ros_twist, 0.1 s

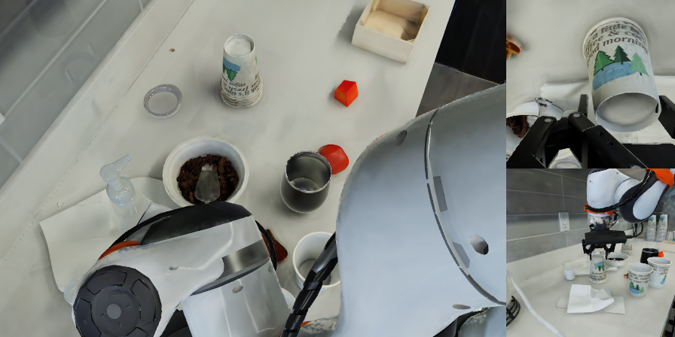R 473 187 112, 31 -23 -92, 57 82 -1, 68. Camera 242 255 789, 27 -38 -88, -81 -58 0

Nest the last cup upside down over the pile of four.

twist: {linear: {x: 0.003, y: -0.001, z: -0.034}, angular: {x: 0.00, y: 0.00, z: 0.00}}
gripper: {position: 0.068}
